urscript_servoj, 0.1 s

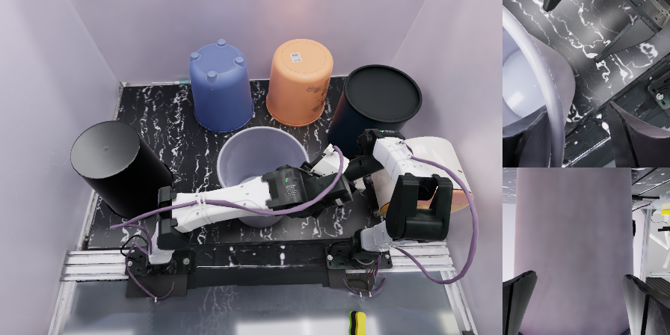R joints -4 85 53 -74 -49 71, 200 -173 156, -10 76 -64, -99 -13 1, 86. L joints -83 114 122 -70 -30 -34, 123 -126 241, 56 -36 -75, -62 -78 -10, 49. Camera -160 20 937, 47 0 -88, -2 -100 -1
servoj([-0.0777, 1.4867, 0.9329, -1.2962, -0.8574, 1.2372]) # right
rq_move(4) # right
servoj([-1.4445, 1.9915, 2.1280, -1.2161, -0.5314, -0.5918]) # left
rq_move(114) # left

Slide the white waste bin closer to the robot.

rq_move(6) # right
servoj([-1.4881, 1.9672, 2.2659, -1.2061, -0.6556, -0.5227]) # left
rq_move(115) # left
